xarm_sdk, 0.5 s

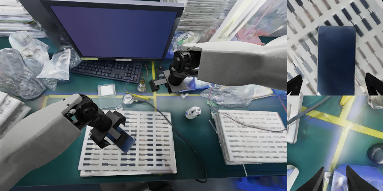R 434 -321 104, 0 0 -100, 100 -6 0, 32. L 337 -29 72, -35 -21 -91, -53 85 1, 89. Base. Camera 264 -92 597, 34 -19 -92, -36 -93 6
right.set_servo_cartesian([434.1, -320.7, 103.7, 179.8, 0.1, 86.5])
right.set_gripper_position(300)
left.set_servo_cartesian([336.6, -29.0, 72.4, 179.6, -24.2, -147.9])
left.set_gripper_position(843)
base.move(0.0, 0.0, 0.0)

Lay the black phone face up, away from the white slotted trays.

right.set_servo_cartesian([434.0, -320.9, 103.4, 179.9, 0.1, 86.6])
right.set_gripper_position(332)
left.set_servo_cartesian([333.3, -30.7, 69.4, 179.7, -24.2, -148.4])
